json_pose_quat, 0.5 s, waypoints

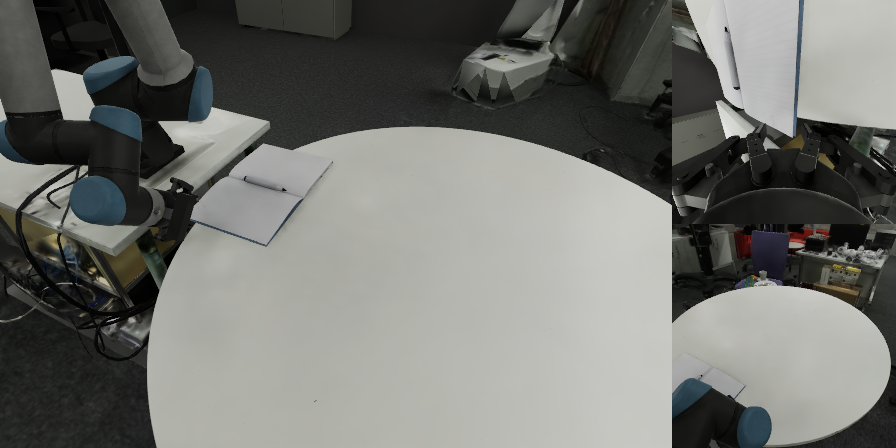R 206 -90 15, -18 70 -70, 1 -70 -71, 56. Camera 796 -550 594, -31 67 -68, 91 42 0
{"arm": {"position": [0.206, -0.090, 0.015], "rotation": [0.382, -0.920, -0.041, 0.081], "gripper": 0.056}}

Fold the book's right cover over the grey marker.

{"arm": {"position": [0.204, -0.074, 0.039], "rotation": [0.384, -0.918, -0.046, 0.085]}}
